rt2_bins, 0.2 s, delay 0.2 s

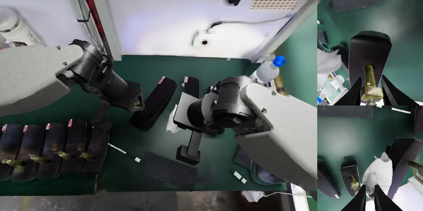R 439 -183 244, 9 24 -97, 32 91 26, 11. L 491 -62 209, -14 -45 -88, 42 78 -47, 27. Camera 328 -104 713, 31 -3 -95, -2 -100 3

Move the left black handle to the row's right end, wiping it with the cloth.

0 128 129 128 128 128 128 234 128 129 127 128 128 128 255
